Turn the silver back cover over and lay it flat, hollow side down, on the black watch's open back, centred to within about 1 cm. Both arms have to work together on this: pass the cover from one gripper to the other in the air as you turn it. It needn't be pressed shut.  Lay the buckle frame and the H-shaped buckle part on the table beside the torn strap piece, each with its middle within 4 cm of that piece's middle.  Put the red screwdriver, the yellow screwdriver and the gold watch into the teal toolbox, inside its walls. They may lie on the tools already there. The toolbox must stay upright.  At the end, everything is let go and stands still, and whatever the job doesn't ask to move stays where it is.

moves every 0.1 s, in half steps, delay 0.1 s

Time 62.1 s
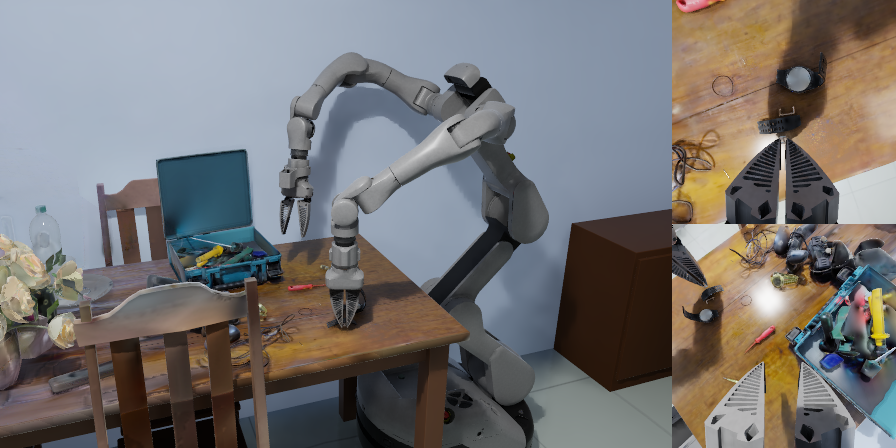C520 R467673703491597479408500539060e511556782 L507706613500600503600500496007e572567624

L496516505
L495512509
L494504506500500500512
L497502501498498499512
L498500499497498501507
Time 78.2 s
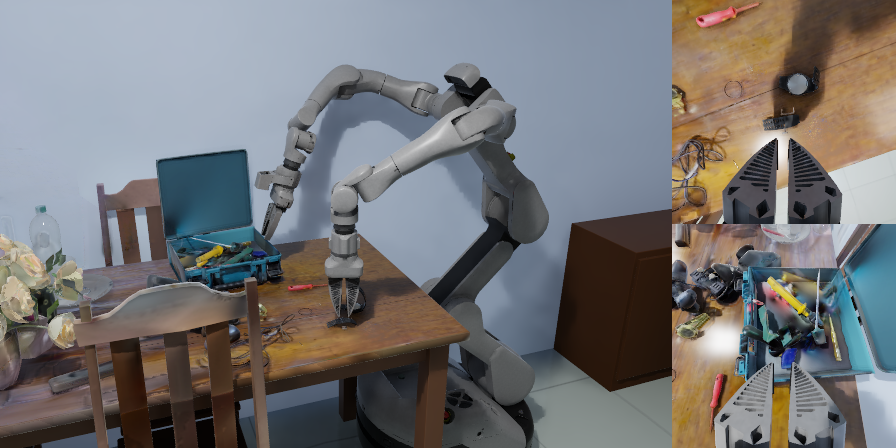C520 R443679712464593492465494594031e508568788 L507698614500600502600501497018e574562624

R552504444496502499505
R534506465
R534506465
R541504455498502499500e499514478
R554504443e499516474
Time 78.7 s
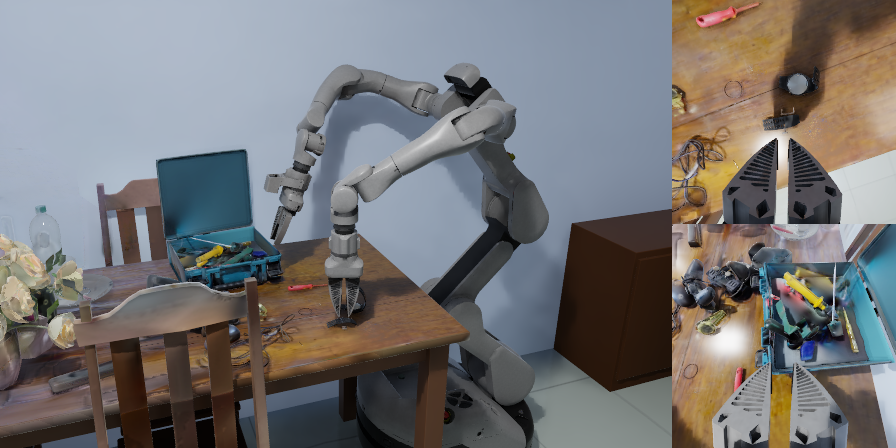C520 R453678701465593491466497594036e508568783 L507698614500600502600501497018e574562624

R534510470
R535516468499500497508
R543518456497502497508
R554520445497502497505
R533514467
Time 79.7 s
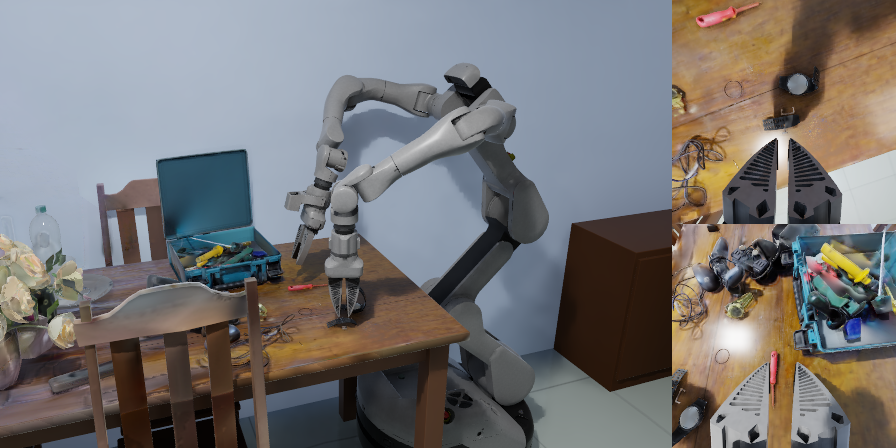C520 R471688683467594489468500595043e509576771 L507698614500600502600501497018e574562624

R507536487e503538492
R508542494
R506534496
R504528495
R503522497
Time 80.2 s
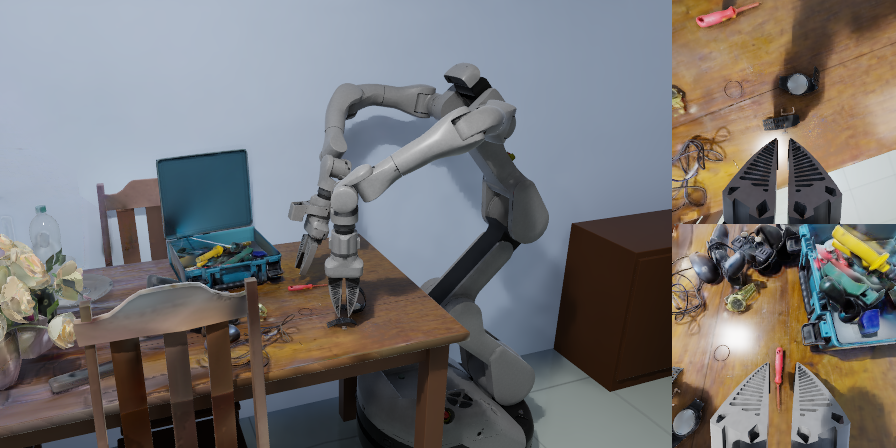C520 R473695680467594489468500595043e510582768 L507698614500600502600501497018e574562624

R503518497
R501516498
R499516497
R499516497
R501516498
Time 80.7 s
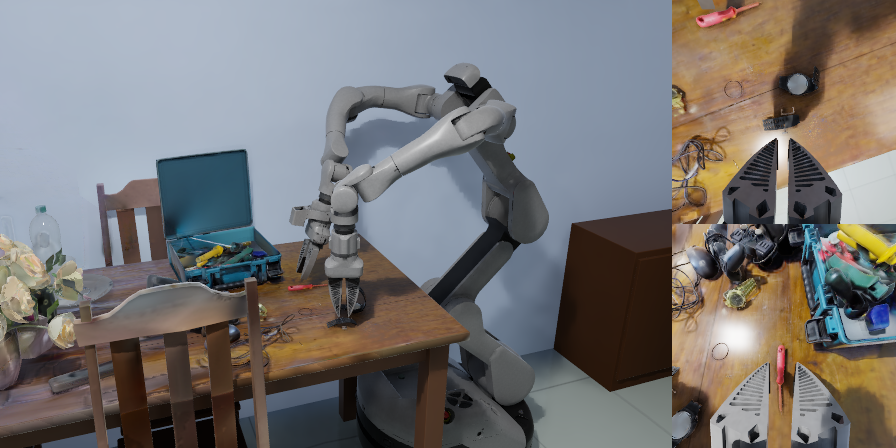C520 R474699679467594489468500595043e510585767 L507698614500600502600501497018e574562624

R500512500
R498508499
R496504501
R497504501
R497504501
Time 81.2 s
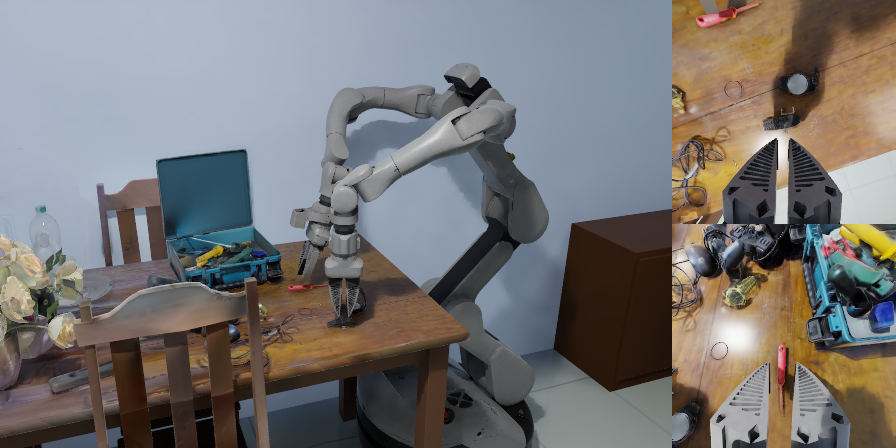C520 R474700679467594489468500595043e511586767 L507698614500600502600501497018e574562624

R497504501
hold
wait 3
R500508500
R502516501
R503530499500502500500
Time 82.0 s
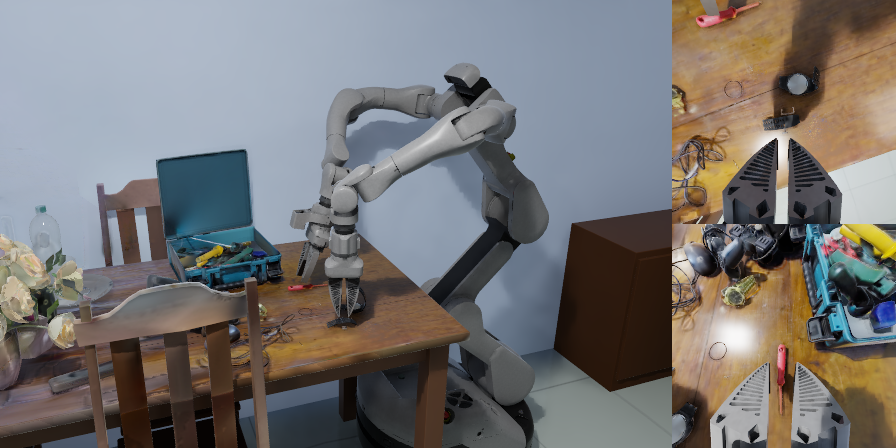C520 R474701679467594489468500595043e511587766 L507698614500600502600501497018e574562624

R504540499
R504534499
R504524499
R500510500500502500464
R500504500500502500464
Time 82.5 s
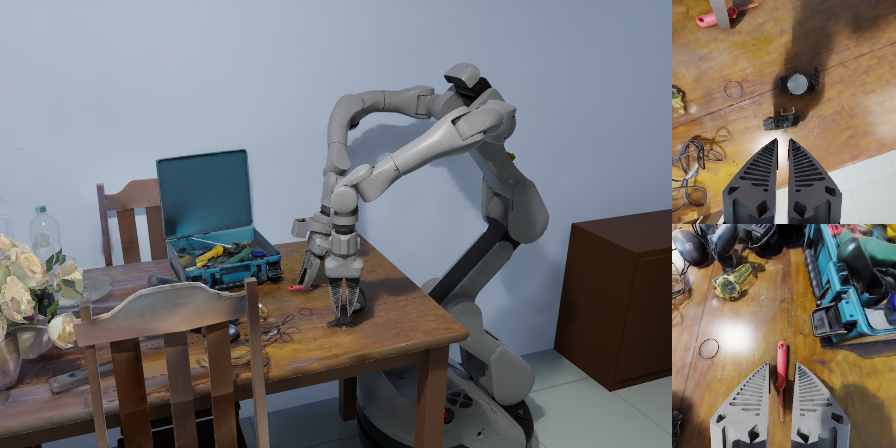C520 R475708678467594489469500595034e512591765 L507698614500600502600501497018e574562624

R498500499500500500482
R500500500500500500493
R499500502500500500493
R501500503500500500493
R500456500
R499410502
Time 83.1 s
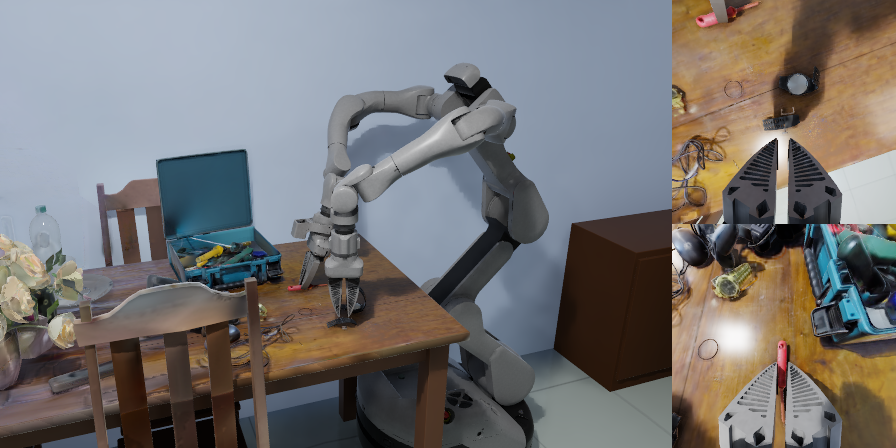C520 R475708679467594490469499595015e512590765 L507698614500600502600501497018e574562624

R495426496
R494468498
R500494500
hold
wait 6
R490484509
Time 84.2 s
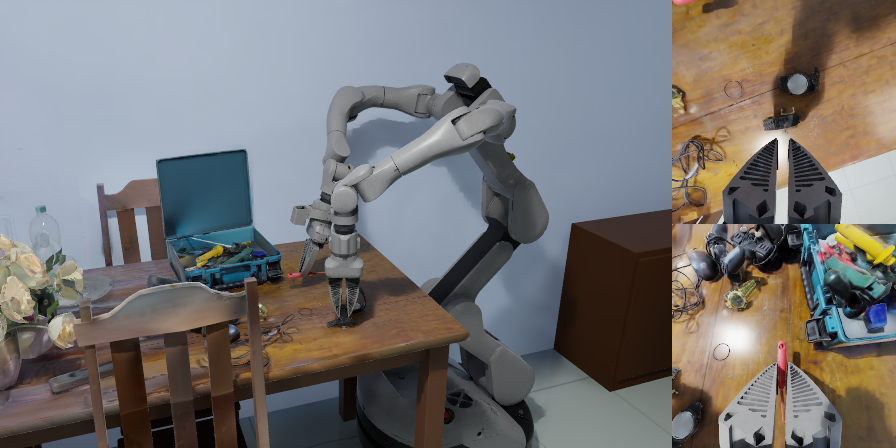C520 R474698679466594489469500595015e510583768 L507698614500600502600501497018e574562624

R481468519
R461440533501498504490
R447420543502498507490
R432418554502498507490
R424426560502498507490
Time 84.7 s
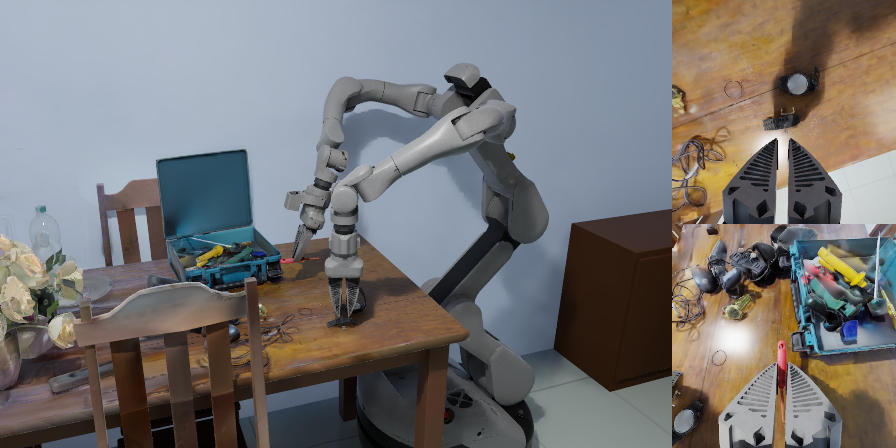C520 R467685685465593490468498595015e509576774 L507698614500600502600501497018e574562624

R428454559502498507490
R435474551502498507490
R440486551
R461490531
R459496532501498503490
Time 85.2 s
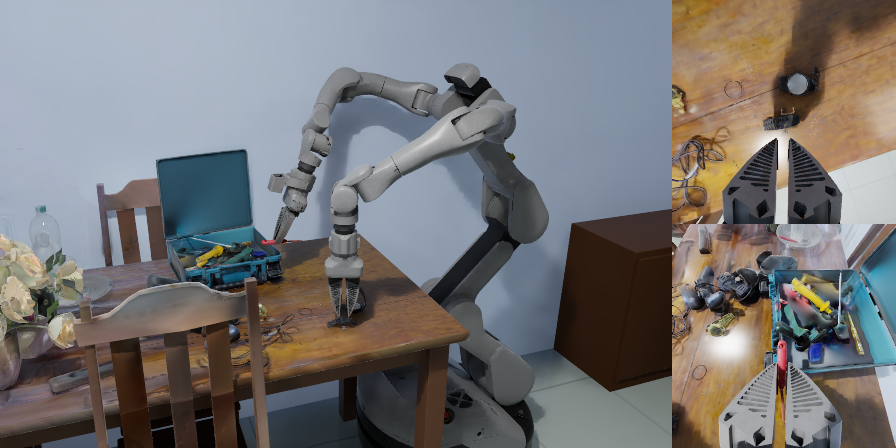C520 R452677698461592490466496594015e508570783 L507698614500600502600501497018e574562624

R449500541
R438500555502500505490e501490522
R460500535e502490513
R460496528
R450498540501498504490
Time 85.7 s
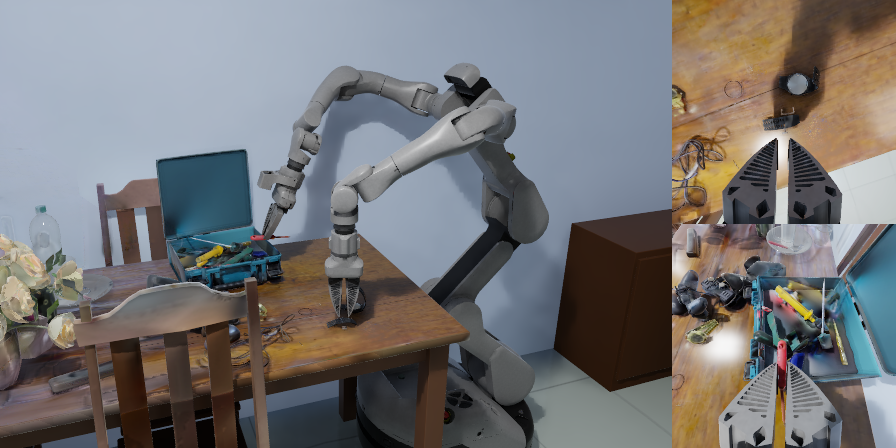C520 R442676707459591491465494594015e508569787 L507698614500600502600501497018e574562624

R438502555
R463502533
R462502535501498503490
R452504545
R442504556503500503490
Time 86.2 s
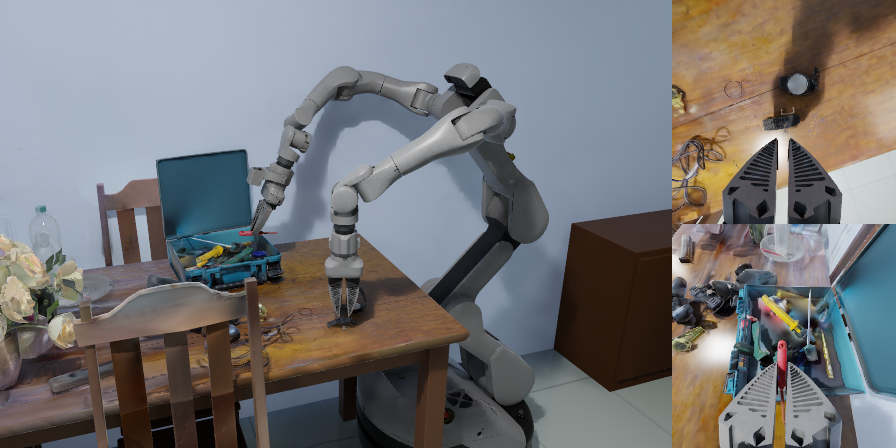C520 R431676715457590490463493593015e508570790 L507698614500600502600501497018e574562624

R464504536
R465508534501498503490
R453508543
R444510557503500503490
R466508537
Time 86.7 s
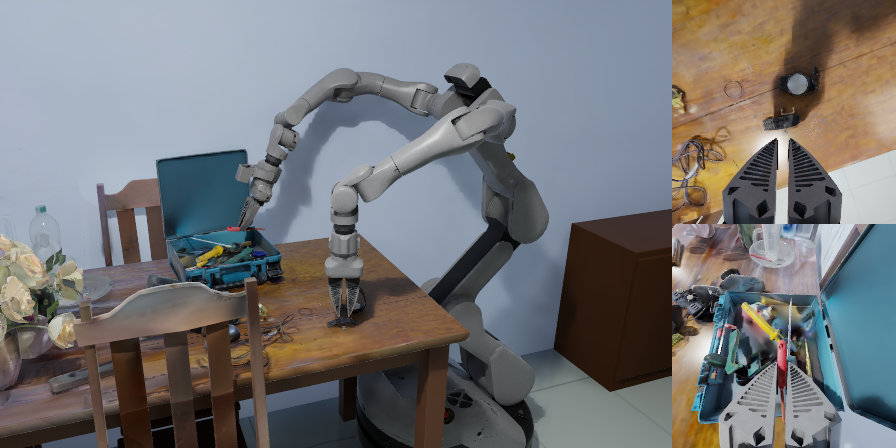C520 R419676725455589490463491592015e508572792 L507698614500600502600501497018e574562624

R469522534
R459534538501498503490
R451542548
R463556538
R472568530
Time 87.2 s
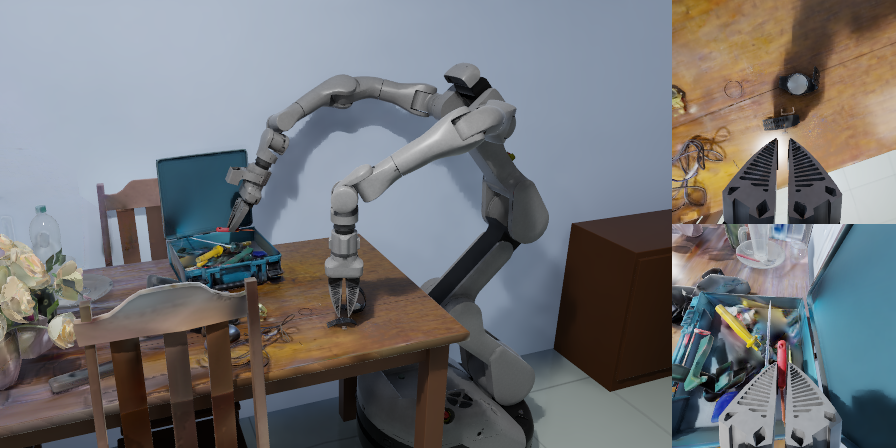C520 R408681734453588490463490592015e508577791 L507698614500600502600501497018e574562624

R481568523
R491552514
R500540506
R501522503502498501514
R499510502502498501512
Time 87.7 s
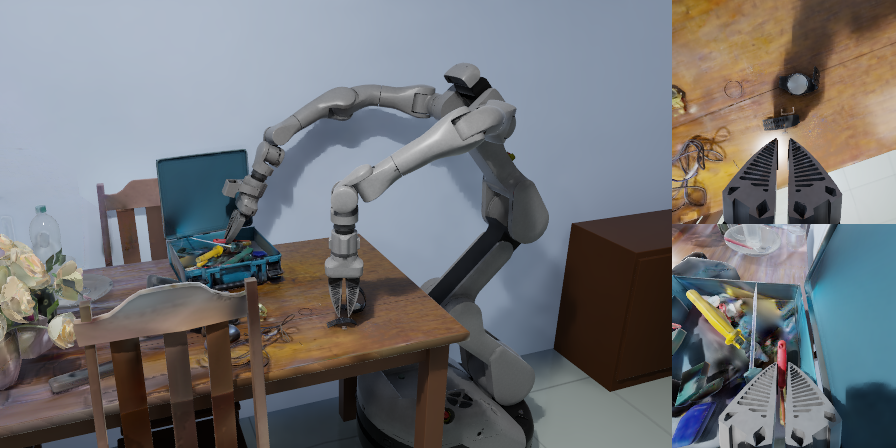C520 R405692738453588491463490592015e508586788 L507698614500600502600501497018e574562624

R501506503502500501510
R501506504
R501506503
hold
R504468499
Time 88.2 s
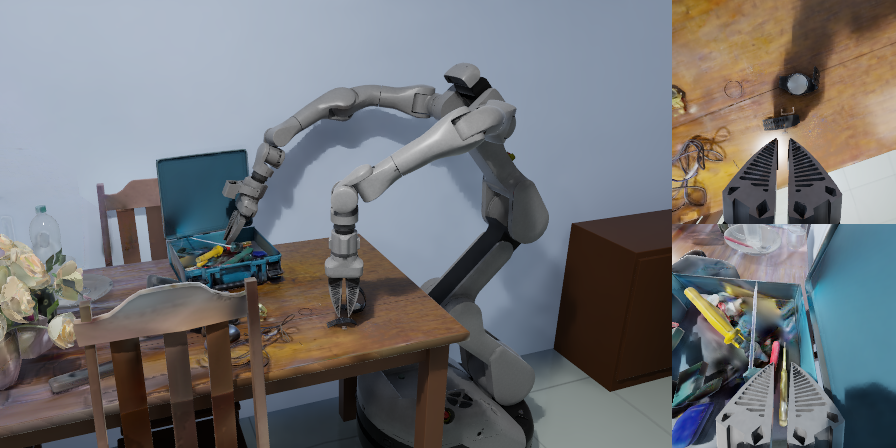C520 R405693738453588491462489592024e508585788 L507698614500600502600501497018e574562624

R508430494
R508404490
R507400487
R503436492
R499472496
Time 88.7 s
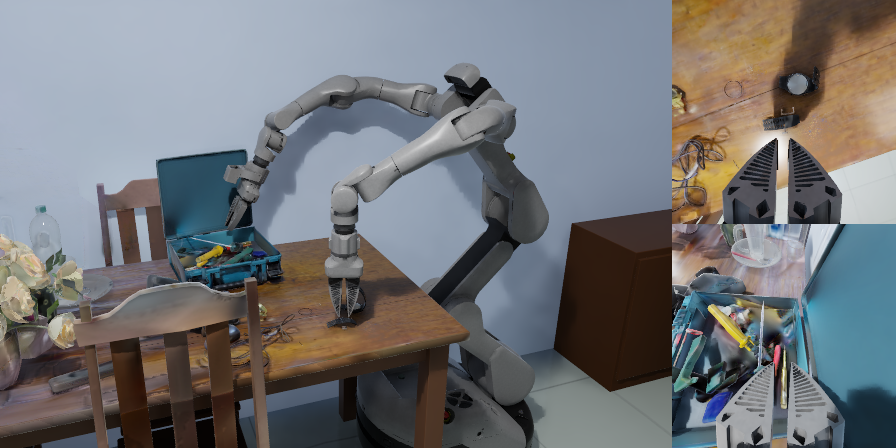C520 R407678737453588492462488592024e508576791 L507698614500600502600501497018e574562624

R501494498
hold
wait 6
R503482499498498499500 L489498502504494501500
R504462499 L478496507507486505500
R506440500496498499500 L467496514509478505508
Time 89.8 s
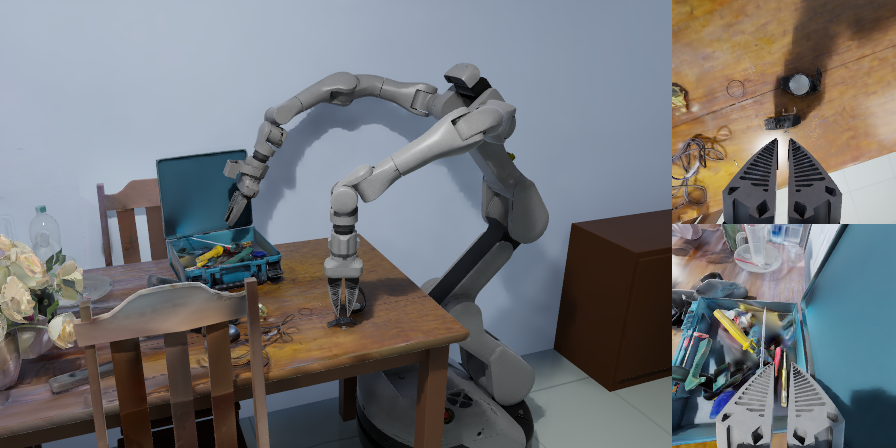C520 R408674736453588491462489592025e508573792 L505697614499600504600501500018e574562624

R509430499 L459496515508472507508
R508436501496498499500 L462498512508474507505
R509434499496498499500 L464496513508474507506
R509430499494498498500 L459496513508472507506
R507436498 L462496512509476505500
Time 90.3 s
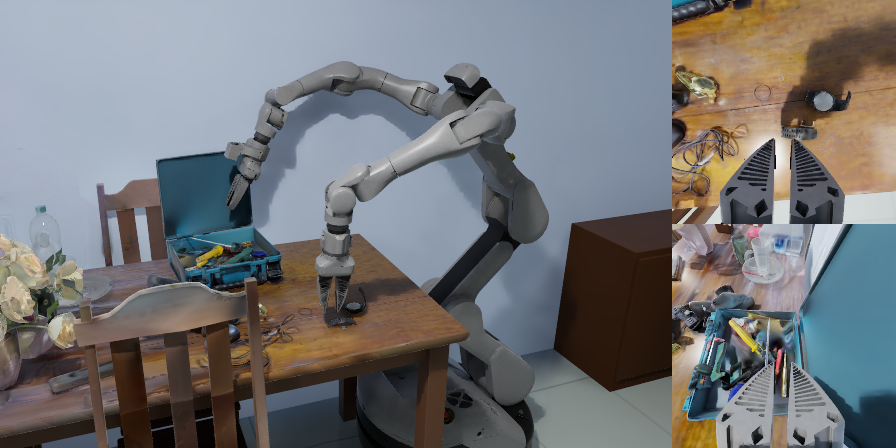C520 R410658736455588488460492591025e509565795 L496696618492599510597506522029e573564624

R506436500496500499500 L464498513509476505506
R509430499496498499500 L459498513508472507505
R506434500 L464498513506476506500
R506434500496498499500 L464498513508476507506
R506430500 L459496515510472508506
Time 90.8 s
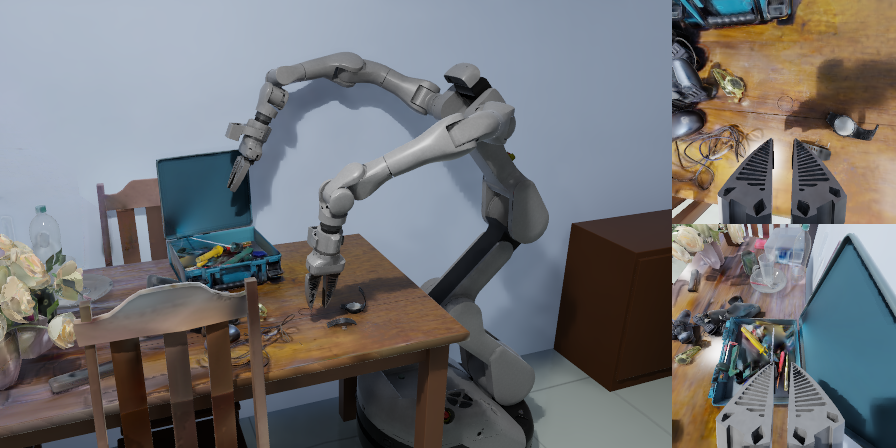C520 R412642736456589485459496591025e511558796 L487695622483597515590509543035e571566625

R506436500496498499500 L464498511509476505500
R508436496 L464498511507476505506
R506430500496498499500 L459496513508472507506
R507436498 L466498511508476507500e501514496
R501466503 L462498512510472508506
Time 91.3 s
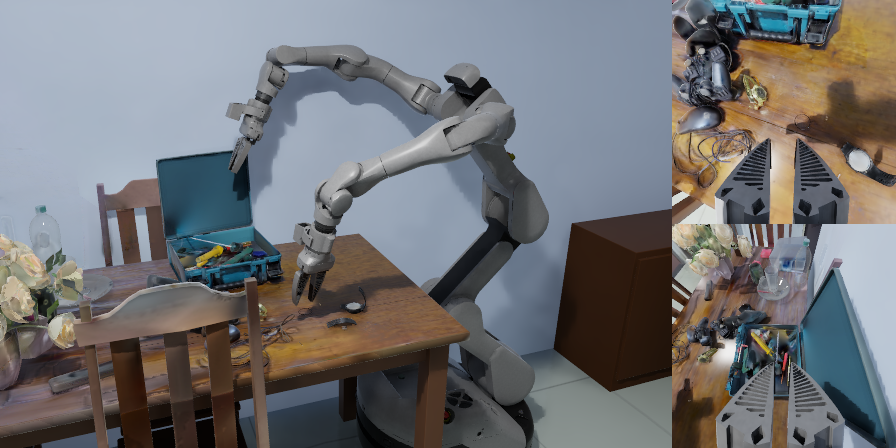C520 R415626735458589481458499591025e512552794 L477693626473595518577510563044e570567626

R500490500 L456500516513464507505
L452500517513462507508
L449500518512464508506
Re505486498 L451502519512462508508
Re505484498 L453502517512462508506
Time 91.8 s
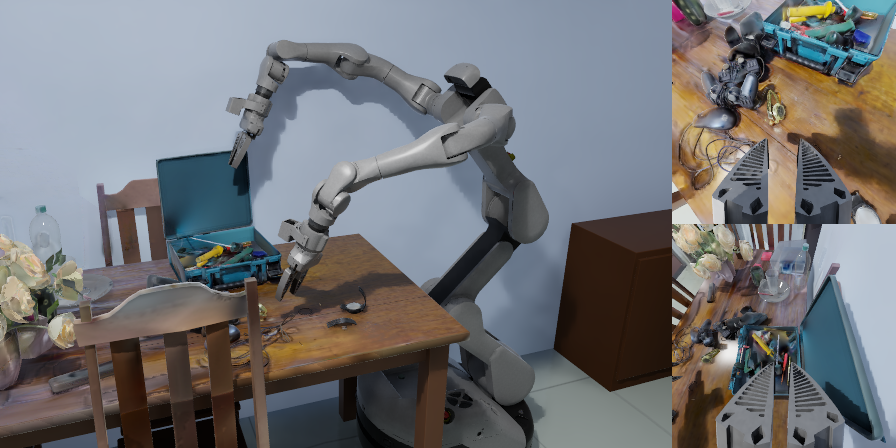C520 R415623736458589481458500591025e513551793 L464691631460590518553507584054e569571626

R498494495 L457506514512464508508
L459510513513464507506
R501504504 L466518513508476503500
R499502504 L472522513502490501500e478530520
L474516514e477526522
